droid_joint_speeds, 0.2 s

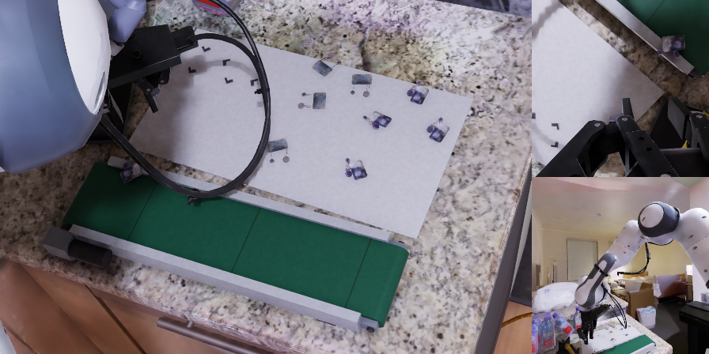R joints 6 27 7 -117 -6 142 -5, 579 137 81, -1 -1 -100, -38 92 0, 39. Camera 9 -204 863, 51 19 -84, 10 -98 -16

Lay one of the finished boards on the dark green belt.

[0.10, -0.19, -0.03, -0.35, -0.23, 0.17, 0.11, 0.56]
